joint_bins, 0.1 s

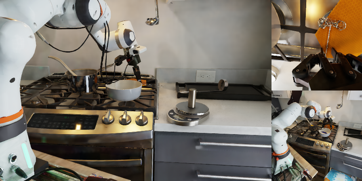R joints 5 61 -3 -58 -13 126 69, 811 -4 67, 13 -22 -97, 86 51 0, 32. Camera -318 -554 414, 85 43 -30, 45 -89 -1

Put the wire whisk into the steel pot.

128 128 128 128 128 128 128 0
